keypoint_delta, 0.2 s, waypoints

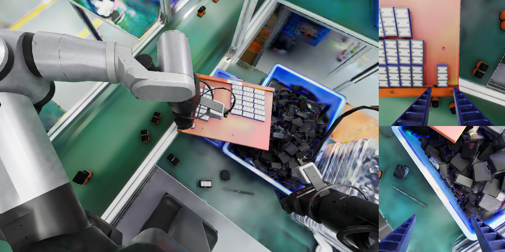R 314 564 -23, -14 93 35, 93 0 38, 80. L -1 544 195, 14 99 -3, -22 0 -97, 34. Camera 756, 0 95 30, 100 0 0

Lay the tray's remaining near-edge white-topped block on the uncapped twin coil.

R501499500496501499505501502 L500500501501500503499501494
